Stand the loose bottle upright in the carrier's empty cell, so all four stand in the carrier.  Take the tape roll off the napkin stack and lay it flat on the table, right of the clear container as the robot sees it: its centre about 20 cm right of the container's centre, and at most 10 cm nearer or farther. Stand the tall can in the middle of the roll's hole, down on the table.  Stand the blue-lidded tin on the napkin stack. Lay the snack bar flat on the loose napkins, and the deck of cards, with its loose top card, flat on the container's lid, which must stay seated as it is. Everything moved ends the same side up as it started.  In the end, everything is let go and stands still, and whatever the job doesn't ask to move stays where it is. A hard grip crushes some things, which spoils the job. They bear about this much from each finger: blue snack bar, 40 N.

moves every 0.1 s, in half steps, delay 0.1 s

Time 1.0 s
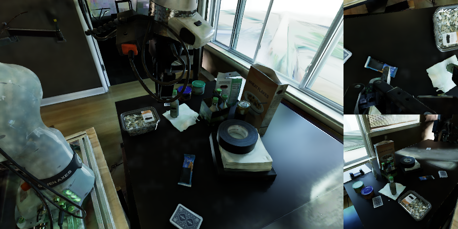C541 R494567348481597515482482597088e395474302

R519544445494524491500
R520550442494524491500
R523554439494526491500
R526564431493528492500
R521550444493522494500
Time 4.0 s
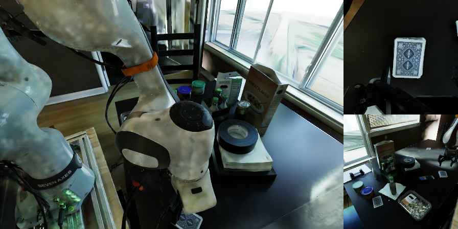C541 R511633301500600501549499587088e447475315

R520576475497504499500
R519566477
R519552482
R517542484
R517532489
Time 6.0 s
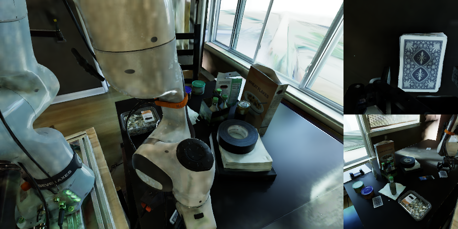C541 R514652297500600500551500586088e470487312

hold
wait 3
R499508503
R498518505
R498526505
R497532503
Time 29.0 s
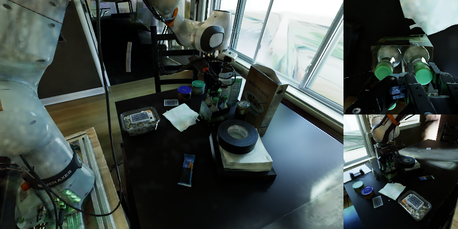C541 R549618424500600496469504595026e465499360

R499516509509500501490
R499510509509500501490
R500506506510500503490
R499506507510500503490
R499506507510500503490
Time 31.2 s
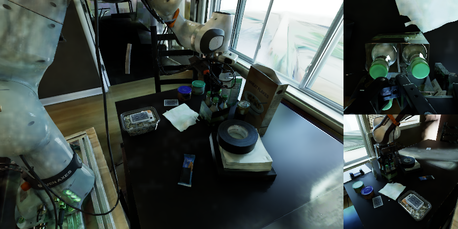C541 R550617426501600501468499595045e466498359

R481464464495460504529
R474480446494452502529
R464498422494452502527
R460506404494452500517
R462508410496460500507
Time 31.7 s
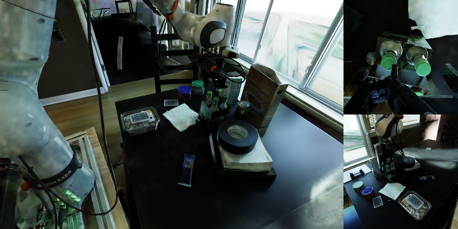C541 R548612421499600502445498584071e463493354

R460510406495464498500
R458512405497468497500
R456514401497470497500
R464510422497478497500
R464510420497480497500
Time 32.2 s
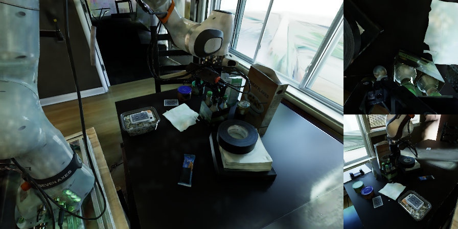C541 R542615405498600501429498571074e460487347

R464510420496482495500
R462514410496480495500
R468512425497484497500
R469512422497486497500
R470512419499484496500
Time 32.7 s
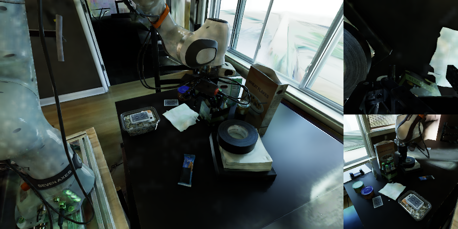C541 R536618391498600501423498563074e456482341

R466516410499482496500
R472512425497486497500
R471514423497484497500
R471516423499482496500
R470520413499478496500
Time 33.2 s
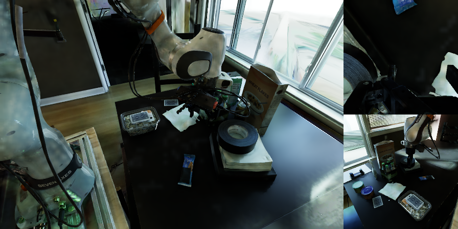C541 R531621378498600501417498556074e453479336

R476516428497482497500
R475520426497480497500
R475522426499478496500
R473530416499474496500
R478524429499478496500
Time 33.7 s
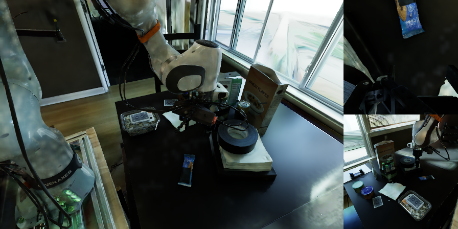C541 R525626365498600501411498546074e452478332

R479530431497476497500
R480534433499470496500
R478542429499466496500
R481554432497472499500
R485560441497480499500
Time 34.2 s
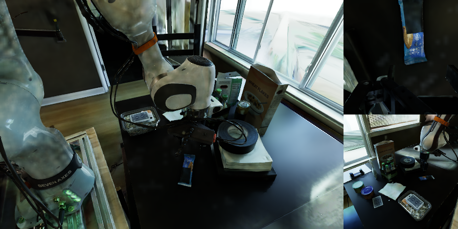C541 R520633352499600501405499531074e453478330

R491562456497486499500
R496558467497490499500
R500546478499494498500
R504542488
R508536493
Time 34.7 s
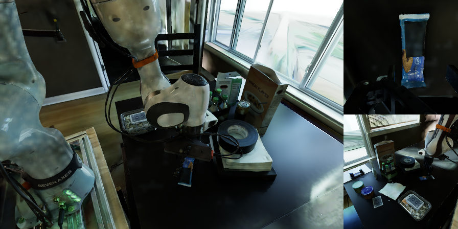C541 R517641345500600500403500524074e459481329

R507534495
R507534497
R507532497
R509532496
R510532498
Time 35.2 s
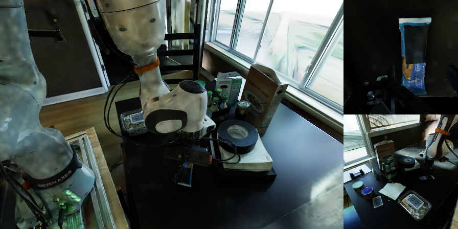C541 R516645343500600500403500524074e463483330

R513528499
R513522501
R513516501
R516514502
R516512502
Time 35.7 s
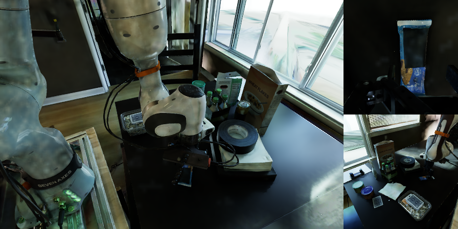C541 R516648343500600500403500524074e465485330

R513512501
R509510501
R504506500
hold
hold
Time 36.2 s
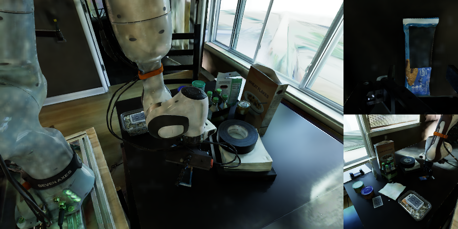C541 R518650343500600500403500523074e467486330

R498496501
R498496501
R497496499
R497496499
R497496499
R497496499
R498496501
R498496501
R498506501500500500500
R496516501500496500500
R496520501
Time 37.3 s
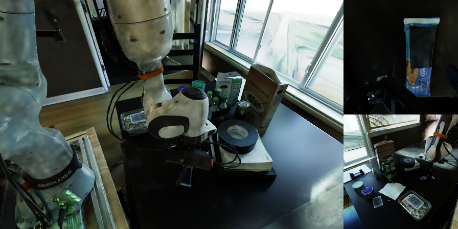C541 R518650343500600500403500523074e467486330

R496526500
R496530500
R497532499
R500532500
R502532499
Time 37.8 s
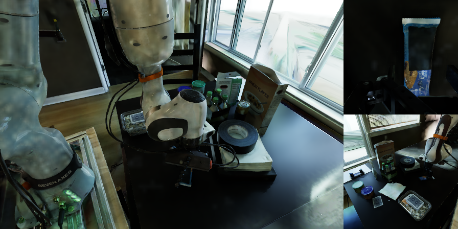C541 R517652343500600500402500522074e469488331

R504526500
R506520500
R507516501
R507514501
R507512501
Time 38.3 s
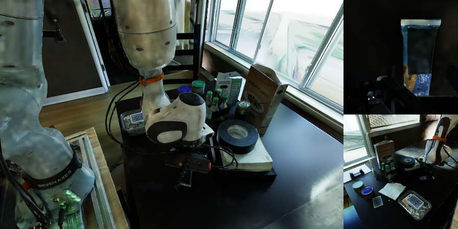C541 R517654343500600500402500522074e471490331

R506512500
R504512500
R504510499
R502506499
hold
hold
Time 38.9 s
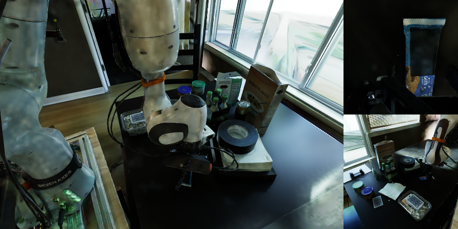C541 R517656343500600500402500522074e472491332

hold
hold
hold
hold
hold
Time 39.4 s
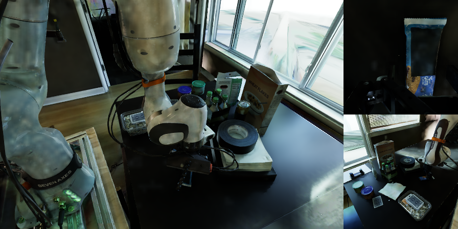C541 R518656343500600500402500521074e473491332

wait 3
R498496501500500500460
R498496501500500500460
R498496501500500500460
R498496501500500500467
R498496501500500500477
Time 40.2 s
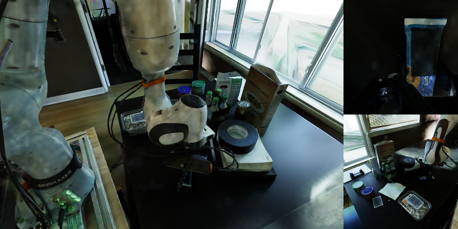C541 R518656343500600500402500521046e473491332

R497498499498500501487
R496480500499500503488
R496464500499500503488
R496448500
R493436499
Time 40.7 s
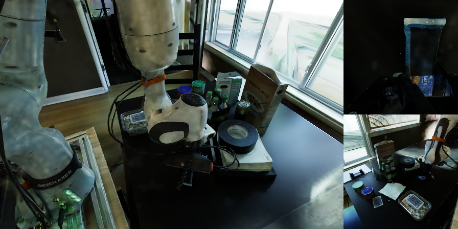C541 R518654344501600500402501521039e471490331

R490448497
R490466496
R488482496
R488494496
R490500496
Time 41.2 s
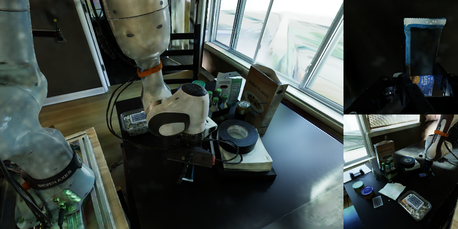C541 R519647344501600501402501521039e465485330

R492500497
R495498498
hold
hold
hold
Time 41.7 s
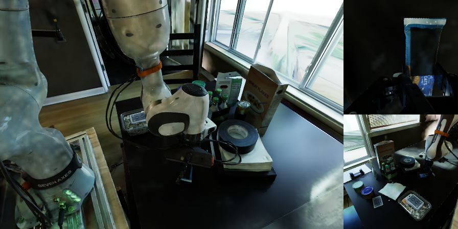C541 R517647343499600500402499521039e465484330

hold
hold
hold
hold
hold
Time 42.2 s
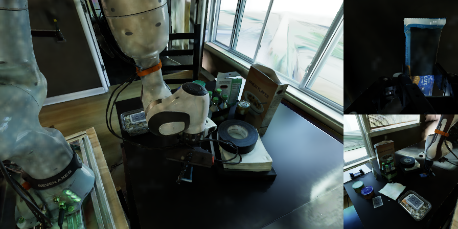C541 R517647343499600500402499521039e464484330

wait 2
R500500526500506500490
R499500552500510500490
R498498581500516500490
R498496598500520500490
R500496603500522500490
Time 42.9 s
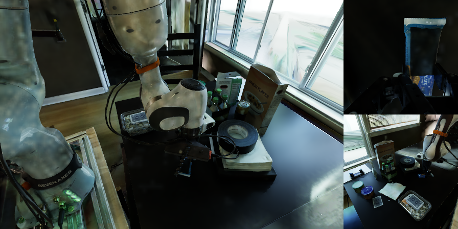C541 R517646350499600499403500525039e463484333

R503500577502518499490
R504502574502514499490
R504504574500512500490
R504504585501510502490
R504508576501508502490
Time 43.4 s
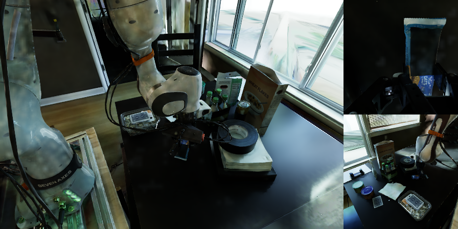C541 R516644366500600499405501531039e461484339

R502510581501510502490
R504514585501512502490
R503516594501514502490
R504516580501512502490
R503518583501514502490
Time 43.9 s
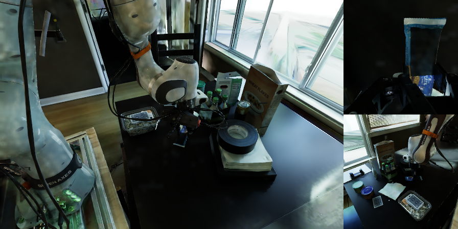C541 R515643381501600499406501534039e458485345

R504518587501516502490
R504518595501520502490
R504518580501518502490
R504520585501520504490
R504522587501524504490
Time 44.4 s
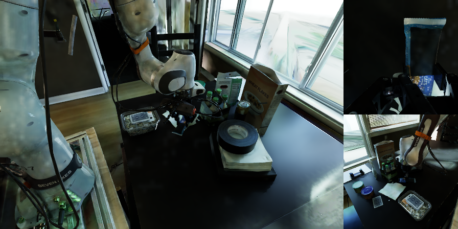C541 R514642396501600500409501541039e457488352

R504522595501528504490
R505522582501524502490
R502524585501530502490
R501526590501538502490
R503526587500538504490
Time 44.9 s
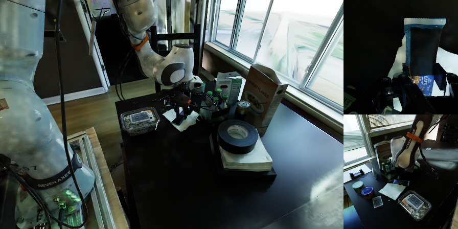C541 R514642410501600500416501553039e456491358

R503530587500544504490
R502532581501548504490
R505532561501540502490
R503542551501532502490
R504546542501526502490
